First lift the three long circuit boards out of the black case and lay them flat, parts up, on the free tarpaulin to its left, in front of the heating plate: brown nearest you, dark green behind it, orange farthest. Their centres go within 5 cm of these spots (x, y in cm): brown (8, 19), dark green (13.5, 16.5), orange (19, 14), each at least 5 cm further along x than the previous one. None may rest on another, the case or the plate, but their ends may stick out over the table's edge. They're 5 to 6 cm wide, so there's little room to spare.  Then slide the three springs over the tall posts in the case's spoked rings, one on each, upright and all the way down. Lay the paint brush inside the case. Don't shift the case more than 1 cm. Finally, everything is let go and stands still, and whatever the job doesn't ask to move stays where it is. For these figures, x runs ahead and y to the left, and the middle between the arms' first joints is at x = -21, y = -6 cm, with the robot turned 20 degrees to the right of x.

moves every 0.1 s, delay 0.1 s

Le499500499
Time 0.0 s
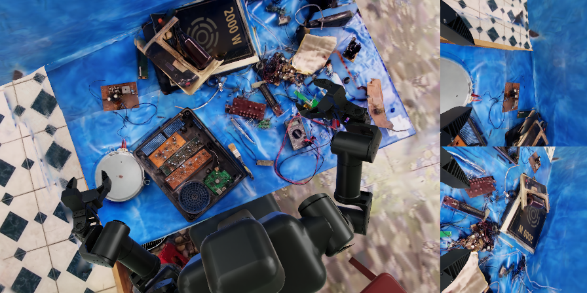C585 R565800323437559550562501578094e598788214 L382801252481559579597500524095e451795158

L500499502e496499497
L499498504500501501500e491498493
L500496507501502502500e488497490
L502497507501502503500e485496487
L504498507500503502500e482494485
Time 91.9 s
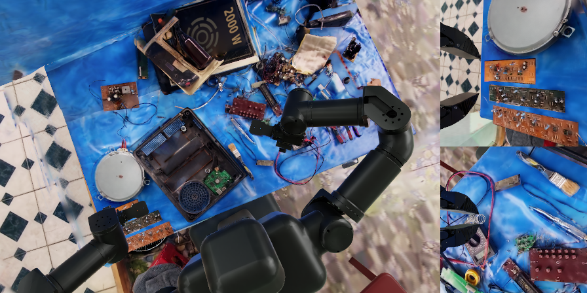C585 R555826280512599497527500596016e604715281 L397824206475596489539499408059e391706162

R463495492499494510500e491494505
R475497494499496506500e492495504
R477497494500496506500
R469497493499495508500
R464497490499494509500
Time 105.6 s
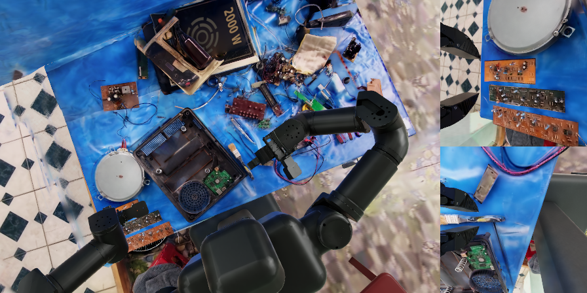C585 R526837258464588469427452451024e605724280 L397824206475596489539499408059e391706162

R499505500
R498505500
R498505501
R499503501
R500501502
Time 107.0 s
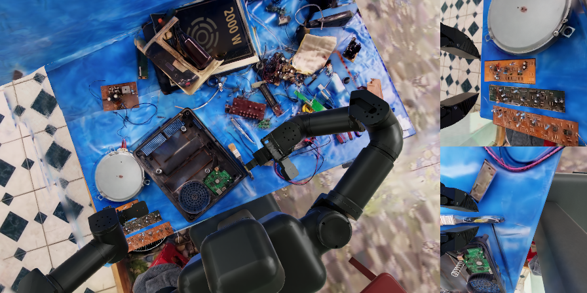C585 R525841257464588469427453451024e602726282 L397824206475596489539499408059e391706162

R498504498
R498504497
R498504498500501500500
R498504498501501500495
R498504498500500500495
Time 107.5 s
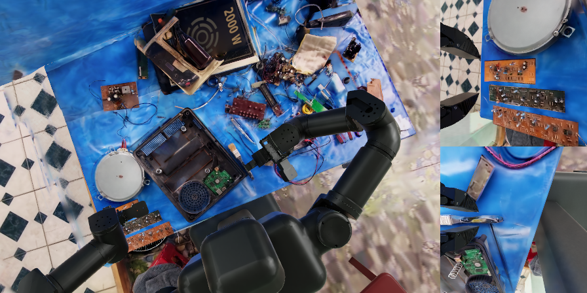C585 R524843257464588470426453451023e601727283 L397824206475596489539499408059e391706162

R498504496
R498504498
R498504498
R498504498
R498504498
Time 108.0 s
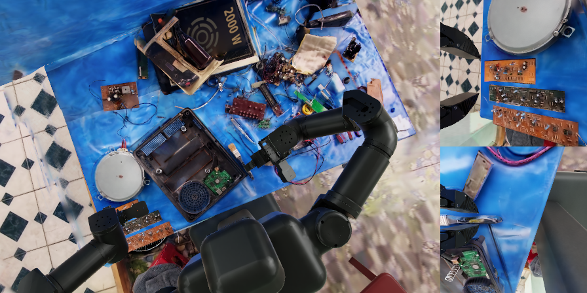C585 R523845256464588470427453451020e599728284 L397824206475596489539499408059e391706162

R498504498
R498504498
R498504498
R498503499
R499502500500500500488
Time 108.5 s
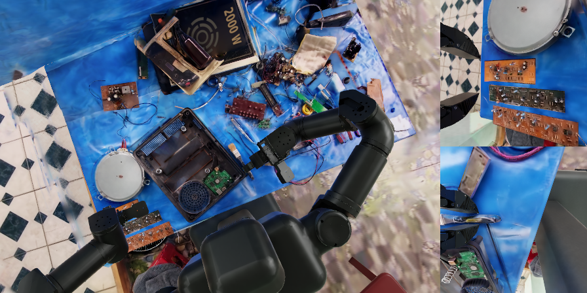C585 R522847255464588469427453451020e598729284 L397824206475596489539499408059e391706162

R500502500500500500488
R501502500500500500491
R501502500500500499493
R502502500500501499494
R500500500500500500494
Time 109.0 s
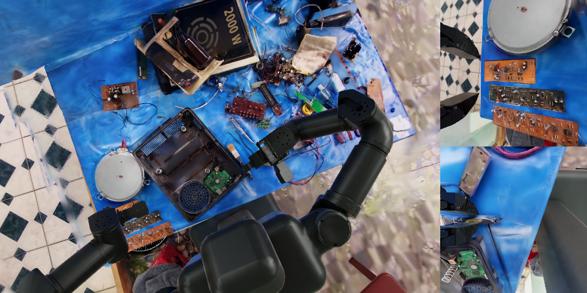C585 R521847255463588469427452451014e597730285 L397824206475596489539499408059e391706162

hold
R501499500
hold
hold
R501499500500500500504
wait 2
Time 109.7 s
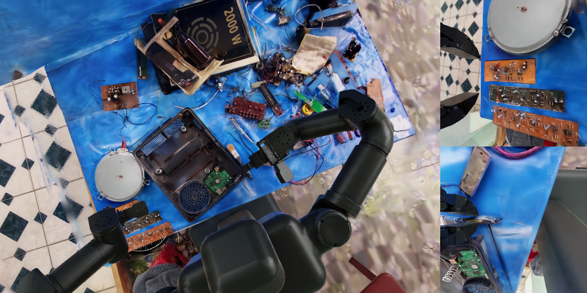C585 R521847255463588469427452451010e598730284 L397824206475596489539499408059e391706162

hold
hold
R501500502
R501500505
R501500508
R501501509
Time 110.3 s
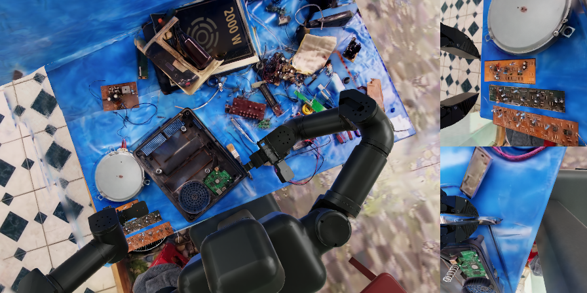C585 R522846256463588469427452451006e598729284 L397824206475596489539499408059e391706162

R500501508
R500500508
R501500508
R500500507
R499500504503499496519
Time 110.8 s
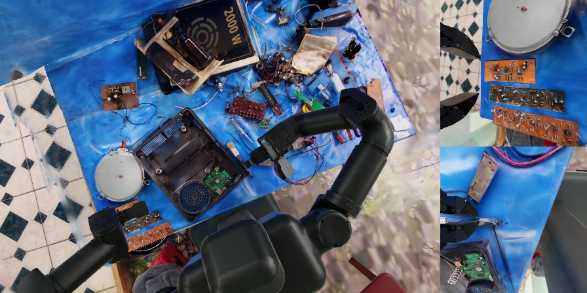C585 R522847259463588469427452451006e597729285 L397824206475596489539499408059e391706162

R498499502505498492519
R496498501503499495514
R495498500501500500505
R498499501
hold
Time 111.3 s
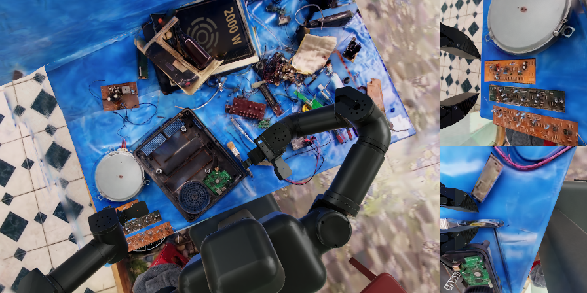C585 R522846259470591473425460448024e595728286 L397824206475596489539499408059e391706162

hold
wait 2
R498499498499501504495
R498498496498502507495
R500499494498502508500
R501499493498501507500
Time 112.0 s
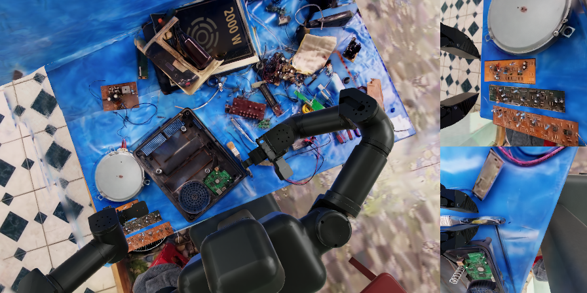C585 R521845259462588472428453450020e598728284 L397824206475596489539499408059e391706162

R501501494498501504500
R500503497
R500504498
R500505499
R500505499
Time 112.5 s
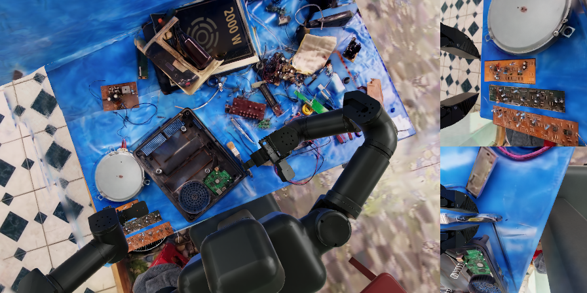C585 R521846257458586471429449451020e600729283 L397824206475596489539499408059e391706162

R500504499
R500503499
R500503499
R500503499
R500502499
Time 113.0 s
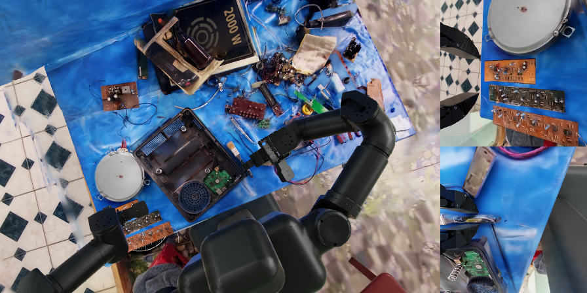C585 R521847257458586471429449451020e599730284 L397824206475596489539499408059e391706162

R500500500
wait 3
R501501500500500500488
R501502501500500500488
R501502501500500500490
R502502501500500500492
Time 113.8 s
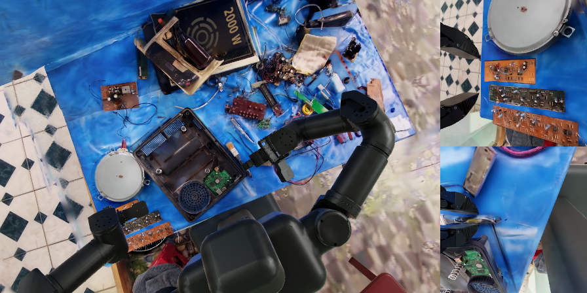C585 R520847257458586471429449451016e599730284 L397824206475596489539499408059e391706162

R502502501500500500492
R502502501500500499493
R502502501
R503502501
R503502501
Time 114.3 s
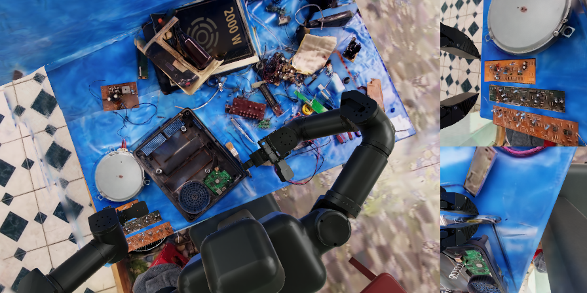C585 R520847257458586471430448451014e599730283 L397824206475596489539499408059e391706162

R502502501
R502502501
R503502501
R504499503
R505495506
R507492509501500500495
R508489511
R507489509
R505489508
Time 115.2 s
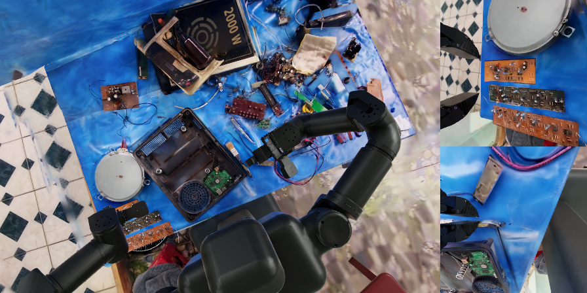C585 R523844261458586471429449451005e602728282 L397824206475596489539499408059e391706162

R502493504
R501497500
R500499498
hold
hold
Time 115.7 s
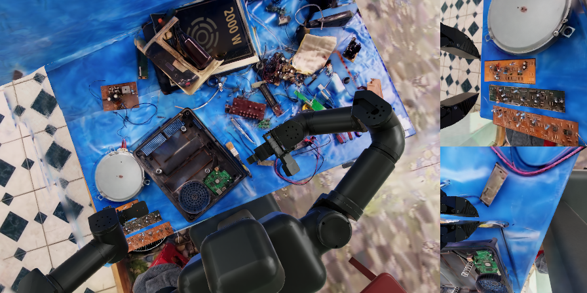C585 R524842263458586472429449451005e604726281 L397824206475596489539499408059e391706162

hold
R499501499500500499513
R497502499500500499513
R495502499501500499510
R496502500
R495502499500500499500
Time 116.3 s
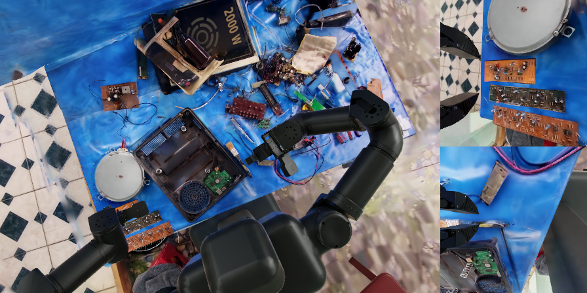C585 R523842262459587472429451450017e602726282 L397824206475596489539499408059e391706162

R495503500501500498500
R495503502
R496502501
R496502500501500499500
R495503501
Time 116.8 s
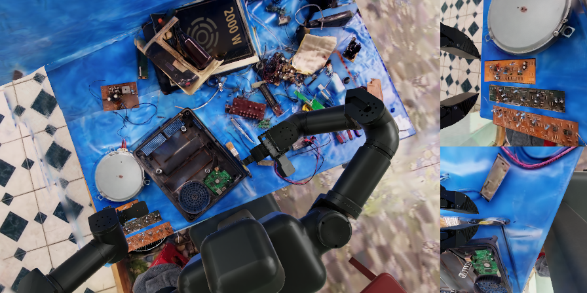C585 R521843262462588473428453449018e600727284 L397824206475596489539499408059e391706162

R494502500501500499500
R496502500
R496502501501500499500
R496503500
R495504500501500499500
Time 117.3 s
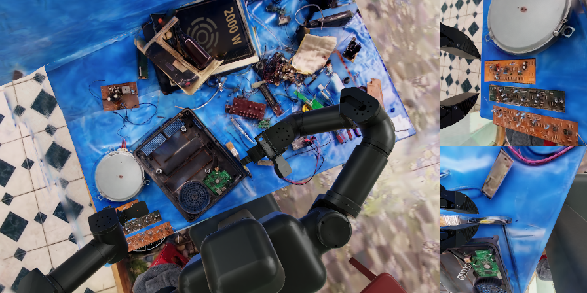C585 R519844262463589474427455448018e597727285 L397824206475596489539499408059e391706162

R496504500
R497504501
R498505501
R498505500
R497504500
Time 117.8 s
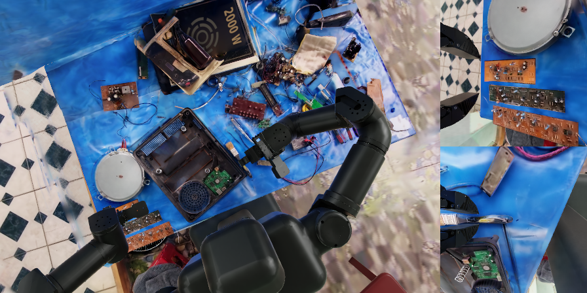C585 R518846262464590475427456448018e595728286 L397824206475596489539499408059e391706162

R497504500
R498504500
R499504500
R499503501
R501502503503500495500
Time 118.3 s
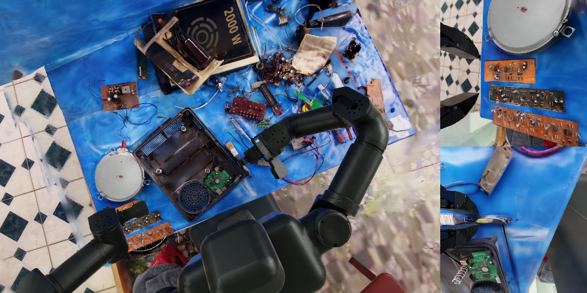C585 R517847261464590475427456448018e593729286 L397824206475596489539499408059e391706162

R504501504506500491500
R504500504506500493500
R504500504506501492500
R505500504507501489500
R505500504507499490500
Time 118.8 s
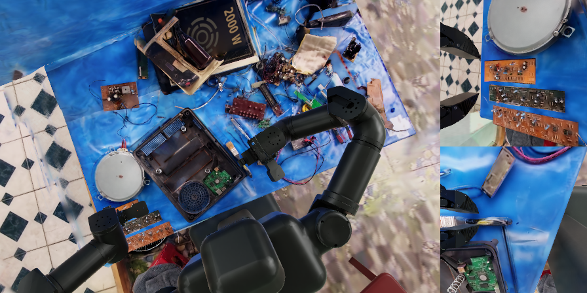C585 R518847262476596483422471445019e590728288 L397824206475596489539499408059e391706162

R505500504507499490500
R505500504508500489500
R504500503506500492500
R502501502503500496500
R500501501
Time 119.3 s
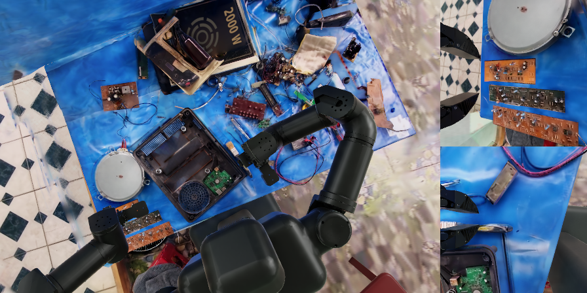C585 R520847264492600494419490442019e584728290 L397824206475596489539499408059e391706162

hold
hold
hold
R507494494
R513487487501500499500
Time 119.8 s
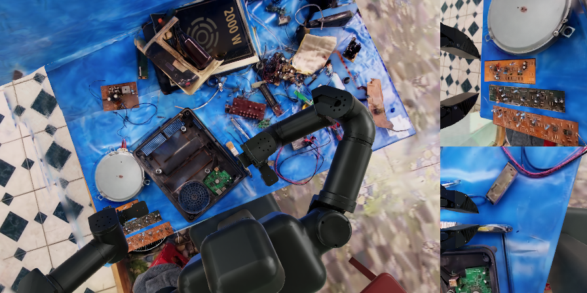C585 R521846264493600495419492442019e583728290 L397824206475596489539499408059e391706162

R519489478502498497500
R519495475503497497500
R518499474501497497500
R512500482
R507500486501499499505
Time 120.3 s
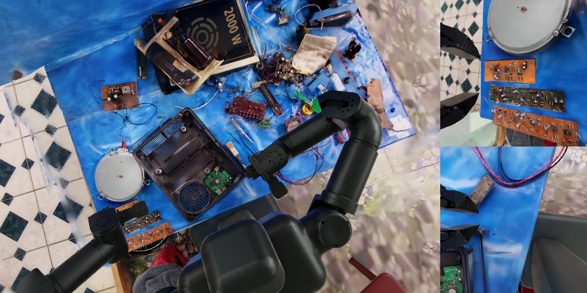C585 R530843253498600498421497439019e588728288 L397824206475596489539499408059e391706162

R507501487502499498505
R506501486
R499502491
R495502493
R496501495
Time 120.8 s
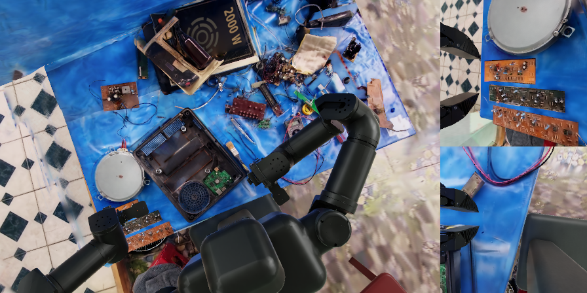C585 R531844249500600500421500438023e587730289 L397824206475596489539499408059e391706162

R495501496
R495502496
R495502496
R497501498
R497502499
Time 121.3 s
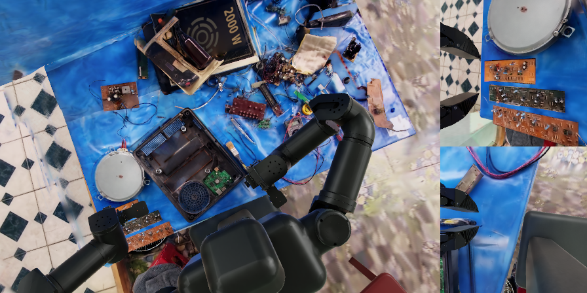C585 R529844247500600500421500438023e585732289 L397824206475596489539499408059e391706162

R497504499
R497505499
R497504500
R498502500
hold
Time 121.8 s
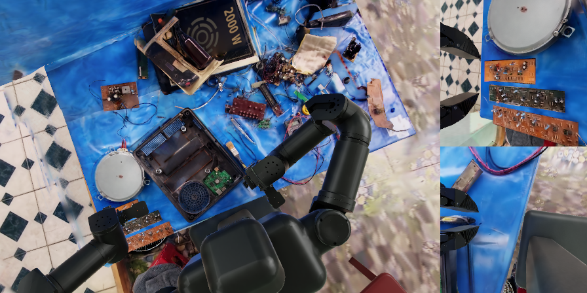C585 R528846247500600500422500438023e583733289 L397824206475596489539499408059e391706162

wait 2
R499502500
R499504499500502500500
R499505499
R500505500
R499504501
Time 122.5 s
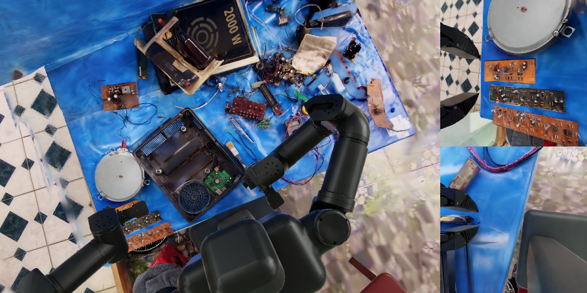C585 R528847246500600500420500439023e582735289 L397824206475596489539499408059e391706162

R499503501
R498503501
R498503502
R498502502
R499500501500500500484
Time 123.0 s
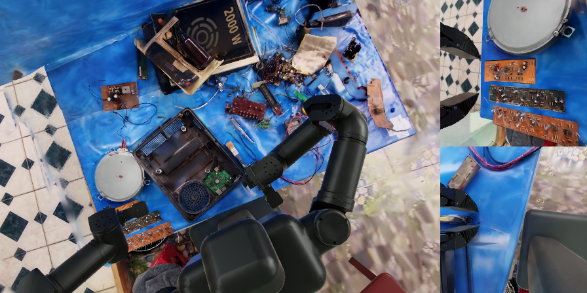C585 R527849247500600500420500440023e581735289 L397824206475596489539499408059e391706162

R500499500500500500484
R500500500500500500488
R500500499500500500493
R500500500500500500493
R500500500500500500493
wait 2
R502497500
R503494500
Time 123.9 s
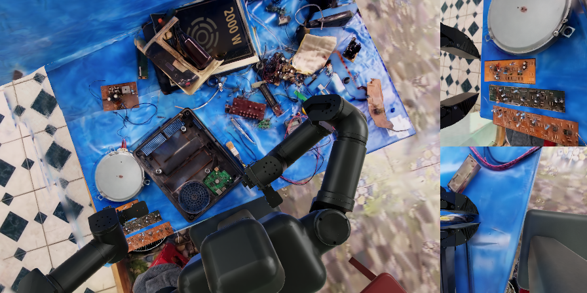C585 R527849247500600500420500440015e582735289 L397824206475596489539499408059e391706162

R506491504
R509489507
R509488508
R509488508
R505493505
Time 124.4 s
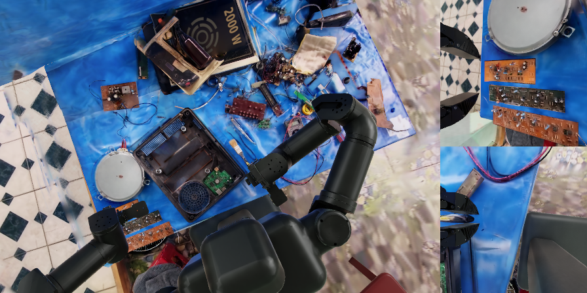C585 R531843250500600500420500440015e587731289 L397824206475596489539499408059e391706162

R501497502
hold
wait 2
R500489499
R501478499
R489468501
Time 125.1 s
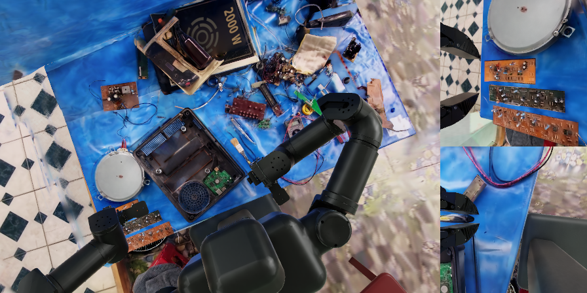C585 R532840250500600500420500440014e589728288 L397824206475596489539499408059e391706162

R477463502
R466472504
R463484504
R463490505
R463493505
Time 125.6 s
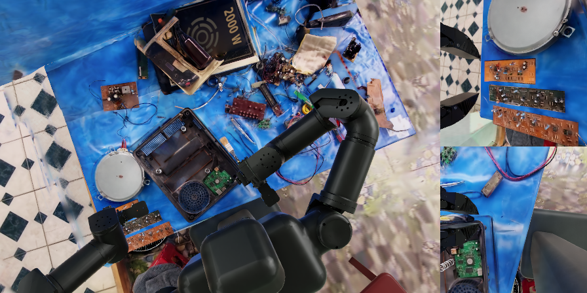C585 R519827250500600499420500440014e581723291 L397824206475596489539499408059e391706162

R462496504
R462497504
R463499504
R463500504
R463500504
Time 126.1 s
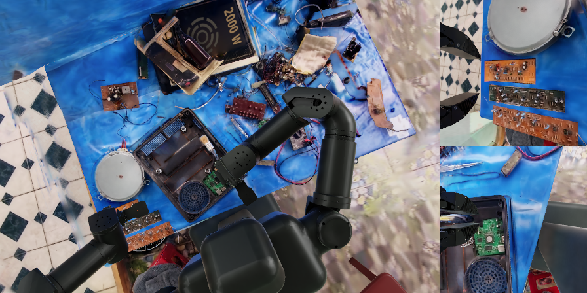C585 R499825251500600500420500439014e562723293 L397824206475596489539499408059e391706162

R463502504
R463504503
R463505503
R464508503
R464511503
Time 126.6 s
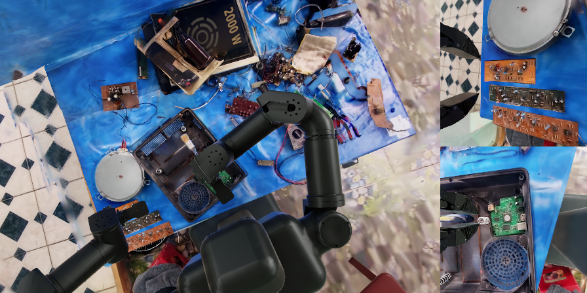C585 R482827252500600500420500439014e548725291 L397824206475596489539499408059e391706162

R465512502
R476518502
R488523501
R496524501e498522496
R497520500e500522496
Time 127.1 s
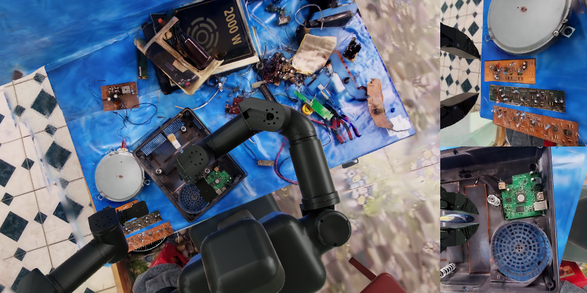C585 R470835253500600500420500439014e536731287 L397824206475596489539499408059e391706162

R497514499
R498510500
R499509500
R500509500
R500508500e505513499
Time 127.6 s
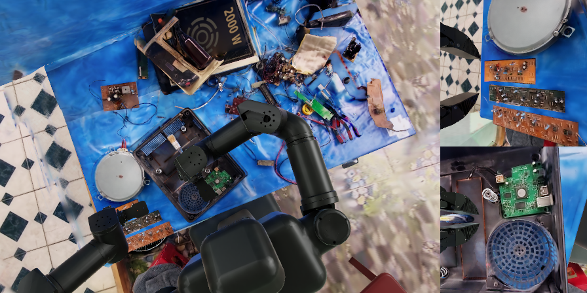C585 R469841253500600500420500440014e536737285 L397824206475596489539499408059e391706162

R500507500e507514499
R500506500
R500505501
R500506501
R500505500
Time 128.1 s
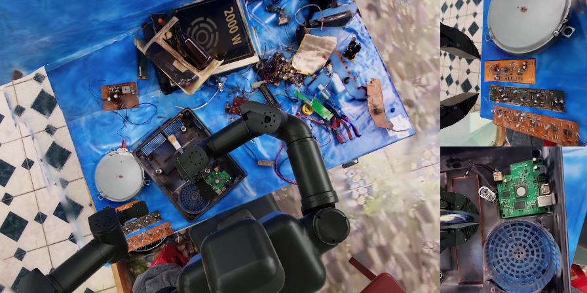C585 R469844253500600500420500440014e537741285 L397824206475596489539499408059e391706162

R500503500500500501514e504507499
R500501500500500501514e505506500
R501501500499501500511
R500500499500500500505
hold
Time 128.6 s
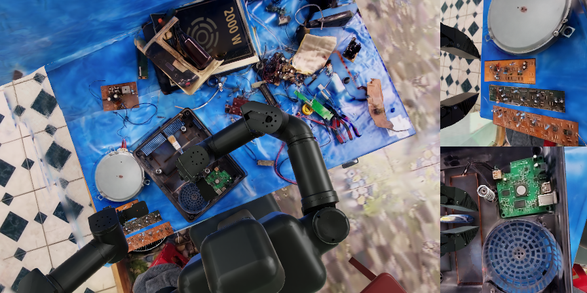C585 R469845253499600500420499440027e538742285 L397824206475596489539499408059e391706162

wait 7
R500489500
R500478500
R499464502
R500455503
R512456508
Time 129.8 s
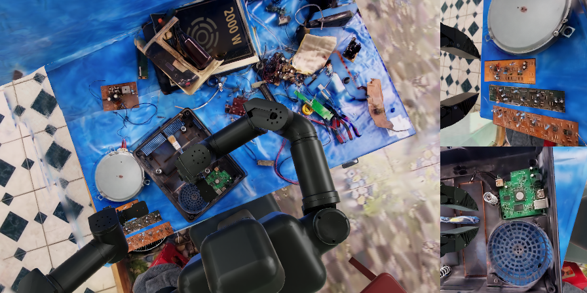C585 R470835252500600500420500440027e541738287 L397824206475596489539499408059e391706162

R524460512
R533466515
R532468513
R527475511
R520481509
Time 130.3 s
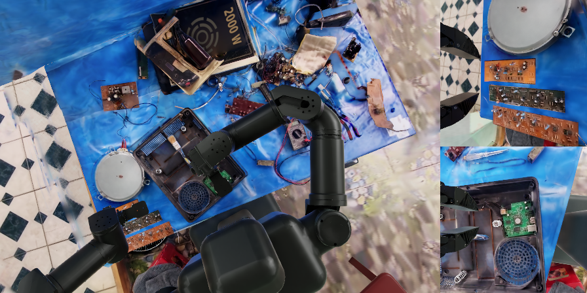C585 R485816259499600500420500440027e557728292 L397824206475596489539499408059e391706162

R511490504
R503496501
hold
hold
hold
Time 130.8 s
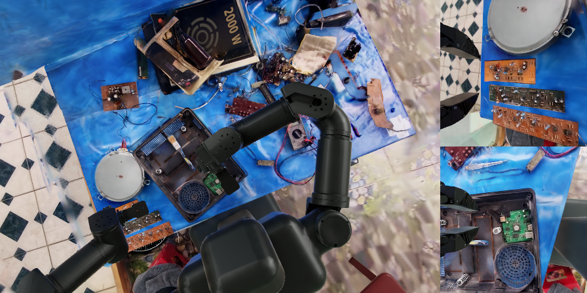C585 R487814260499600500420499440027e562725293 L397824206475596489539499408059e391706162

hold
hold
hold
hold
hold
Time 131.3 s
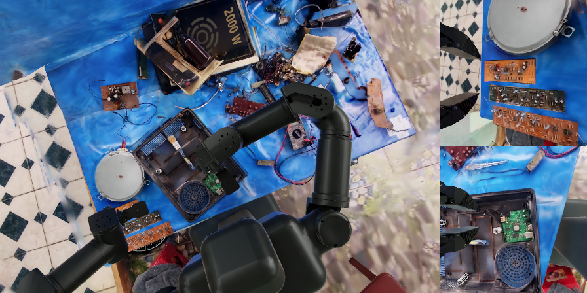C585 R487814260499600500420499440027e562725293 L397824206475596489539499408059e391706162

hold
hold
hold
hold
hold
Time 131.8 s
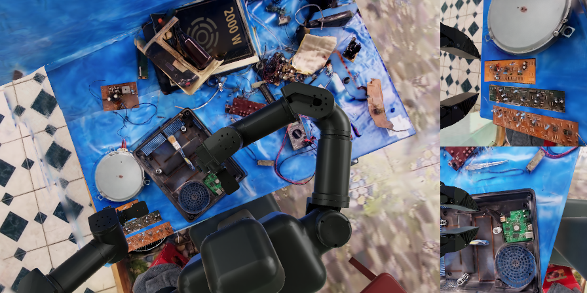C585 R487814260499600500420499440027e562725293 L397824206475596489539499408059e391706162

done
